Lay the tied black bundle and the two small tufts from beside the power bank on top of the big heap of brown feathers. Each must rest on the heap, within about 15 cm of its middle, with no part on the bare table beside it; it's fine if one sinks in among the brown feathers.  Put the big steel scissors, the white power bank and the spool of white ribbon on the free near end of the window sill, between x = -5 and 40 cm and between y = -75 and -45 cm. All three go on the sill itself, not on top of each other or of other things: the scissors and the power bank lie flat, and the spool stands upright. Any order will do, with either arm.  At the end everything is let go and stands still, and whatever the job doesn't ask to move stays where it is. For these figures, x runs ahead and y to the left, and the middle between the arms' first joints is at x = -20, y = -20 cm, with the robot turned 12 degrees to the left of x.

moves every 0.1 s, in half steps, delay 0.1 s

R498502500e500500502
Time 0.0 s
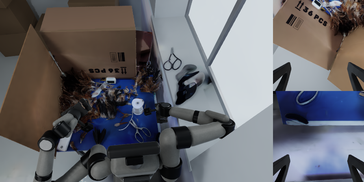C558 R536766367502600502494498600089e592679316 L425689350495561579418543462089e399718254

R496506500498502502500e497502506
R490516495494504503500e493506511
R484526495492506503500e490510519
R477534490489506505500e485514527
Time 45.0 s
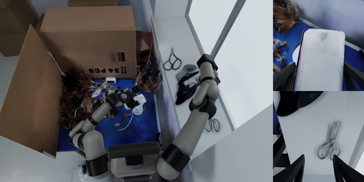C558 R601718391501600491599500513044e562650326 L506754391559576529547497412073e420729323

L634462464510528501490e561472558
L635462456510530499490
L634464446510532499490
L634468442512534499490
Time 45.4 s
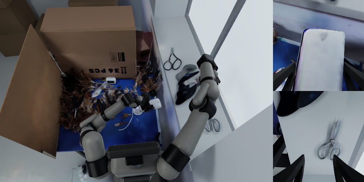C558 R601718391501600491599500513044e562650326 L529752381563576518530498405073e431726331

L627472433512534499490
L623476425510532497490
L620480415508532497490
L617484410510532497490
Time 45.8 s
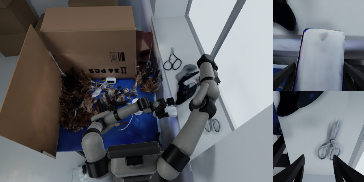C558 R601718391501600491599500513044e562650326 L553751366565576507508502400073e446723336

L615484408510532497490
L615484408508532497490
L617484406508532497490
L617484404508530497490
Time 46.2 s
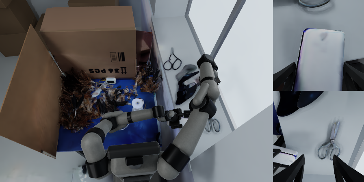C558 R601718391501600491599500513044e562650326 L574752346565576495486505401073e462720338

L606492416508528497490
L595500425507526495490
L573518447504514496490
L557530465
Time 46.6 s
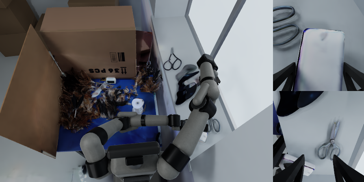C558 R601718391501600491599500513044e562650326 L592755330563576486469508405073e477717336

L540528482
L531518493503498494490
L518510500503498494490
L512510501504500496490
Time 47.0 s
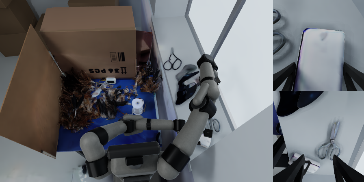C558 R601718391501600491599500513044e562650326 L597761327564576486470508405073e483718333

L506510503
L502506504
L500506504502498500514
L497506506502498500514
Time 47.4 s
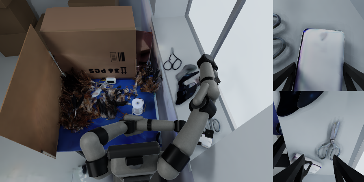C558 R601718391501600491599500513044e562650326 L598761327564575486469509405073e483718333

L497504506502498500514
L497506506502498500505
L500504504
hold
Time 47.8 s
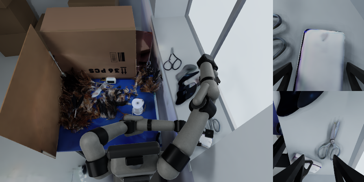C558 R601718391501600491599500513044e562650326 L598761327565575487470509405085e483719333

hold
L498502504
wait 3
L481460512
L460418524
L431418554501492492500
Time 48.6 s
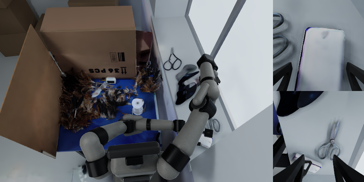C558 R601718391501600491599500513044e562650326 L594754331565575489472510405085e478719334

L411448566501484486500
L387498590497476488500
L380516607497470488500
L384510604500472482500
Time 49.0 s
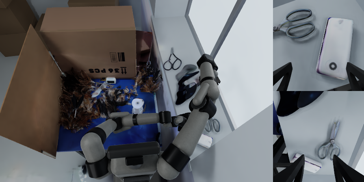C558 R601718391501600491599500513044e562650326 L576746346575567497485513402085e459722337

L387504596500474480500
L381512593500472480500
L377518589500470480500
L373530574498470480500
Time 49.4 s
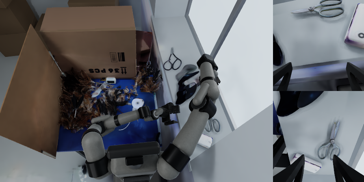C558 R601718391501600491599500513044e562650326 L552747365585552514508514401085e432729327

L369534568498472480500e398536414
L366544558500472480500e406532405
L367552544498474480500
L369560528496476482500
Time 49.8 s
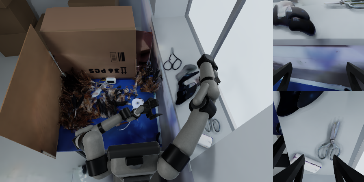C558 R601718391501600491599500513044e562650326 L526753378587537532530512405085e415734311

L367562528498474482500
L370564516496476482500
L372568512496476480500
L378576519496474480505
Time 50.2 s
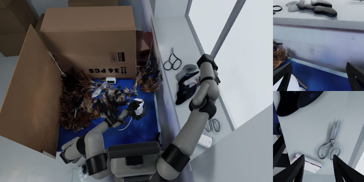C558 R601718391501600491599500513044e562650326 L504761382586525545545508411085e406735297

L384590521496474482505
L416586520495482486500e516540455
L442578519497490492500e529544471
L470570521499498494500
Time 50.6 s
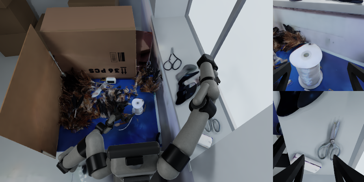C558 R601718391501600491599500513044e562650326 L484780388580518557558501419088e407740288

L480568524
L483568531
L491568531
L500538520
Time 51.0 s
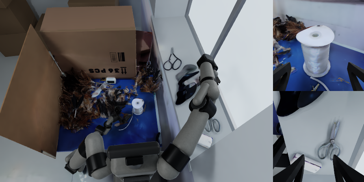C558 R601718391501600491599500513044e562650326 L480796392580519557558499419088e413746289

L503504512
L505486507e506506497
L502490504e504506496
L504492502
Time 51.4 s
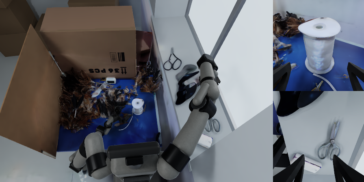C558 R601718391501600491599500513044e562650326 L480794394580517557558501419088e416748290

L504502496
L502502498
hold
hold
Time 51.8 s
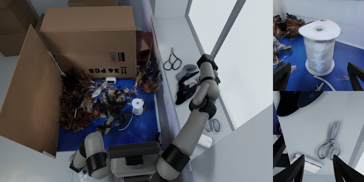C558 R601718391501600491599500513044e562650326 L480795394580518557558500418088e416748290

hold
hold
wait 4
L525510514
L548520529
